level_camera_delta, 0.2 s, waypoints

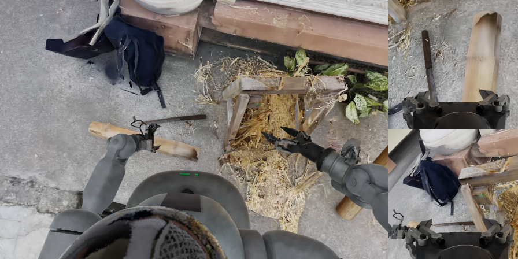R 257 738 185, -57 57 59, 81 49 31, 96. L -169 1131 253, 36 87 33, -6 38 -92, 95. Camera 1239, 0 97 25, 100 0 0

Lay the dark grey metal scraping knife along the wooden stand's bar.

R534493485495509500501 L505507521497500488460
